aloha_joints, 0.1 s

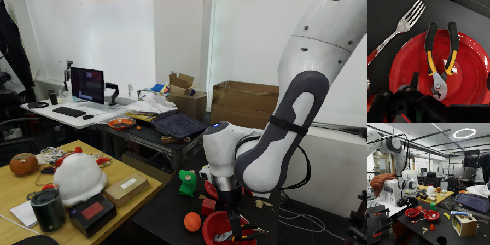R joints 21 45 2 -118 -11 147 -11, 448 189 98, -22 -17 -96, -68 73 2, 88. Camera 252 594 610, 70 -61 -37, -65 -76 2
[0.367, 0.787, 0.037, -2.054, -0.195, 2.567, -0.198, 1.00]

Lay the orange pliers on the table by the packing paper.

[0.380, 0.788, 0.022, -2.043, -0.222, 2.565, -0.206, 1.00]
